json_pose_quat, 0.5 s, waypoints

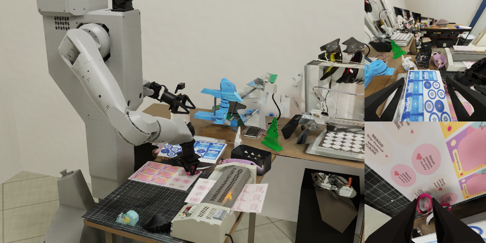R 383 54 23, 7 11 -99, -81 59 1, 33. L 319 240 264, 93 -3 -37, -3 -100 1, 89. Camera 955 -1659 933, -32 88 -34, 94 34 0
{"right": {"position": [0.383, 0.054, 0.023], "rotation": [0.054, -0.451, 0.890, 0.032], "gripper": 0.033}, "left": {"position": [0.319, 0.240, 0.264], "rotation": [0.011, 0.828, -0.010, 0.560], "gripper": 0.089}}

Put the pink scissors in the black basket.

{"right": {"position": [0.360, -0.007, 0.097], "rotation": [0.053, -0.389, 0.919, 0.029], "gripper": 0.023}}
